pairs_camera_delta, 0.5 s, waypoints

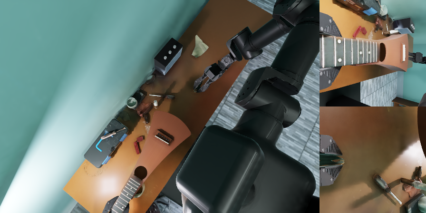R 217 -102 1028, -42 52 74, -64 -75 16, 19. L -170 433 811, 47 -60 64, 84 53 -12, 51. Camera 1041, 0 -21 -98

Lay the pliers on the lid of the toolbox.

R: position x=-63 y=+1 z=-40 rotation rx=+0.9 ry=+2.6 rz=+4.4 grip=-19 | L: position x=+0 y=+0 z=+0 rotation rx=+0.1 ry=-0.3 rz=+0.1 grip=-41
